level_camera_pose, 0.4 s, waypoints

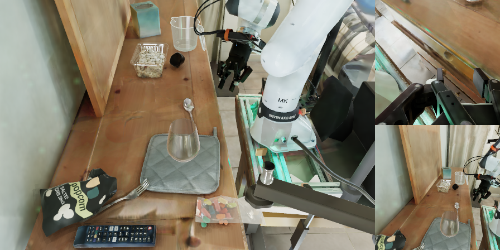R 142 588 867, -38 67 -64, -74 19 64, 43. Camera 610, 0 67 75, 100 0 0
R536647467462567436426519564043

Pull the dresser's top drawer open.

R527682445448568448447522582044
